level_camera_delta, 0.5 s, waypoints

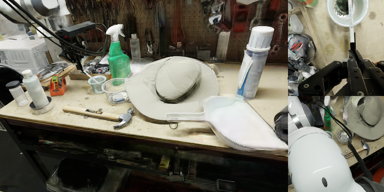R -324 326 754, 12 99 -8, -50 -1 -86, 6. Camera 437, -5 56 83, 100 8 0

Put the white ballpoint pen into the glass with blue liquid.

R507512503499500498494
